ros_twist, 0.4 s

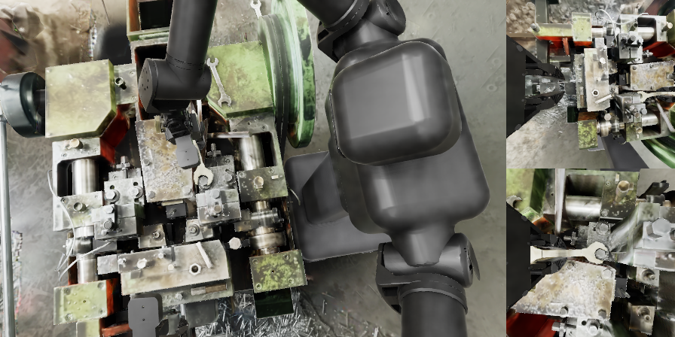R 413 -156 -10, -6 7 -100, 99 13 -5, 18. L 482 290 141, -2 -21 -98, -100 8 0, 26. Camera 290 164 913, -4 -24 -97, -99 15 0

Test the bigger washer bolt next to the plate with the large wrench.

right_twist: {linear: {x: -0.003, y: -0.017, z: 0.044}, angular: {x: 0.00, y: 0.00, z: 0.00}}
right_gripper: {position: 0.000}
left_twist: {linear: {x: 0.000, y: 0.000, z: 0.000}, angular: {x: 0.00, y: 0.00, z: 0.00}}
left_gripper: {position: 0.026}
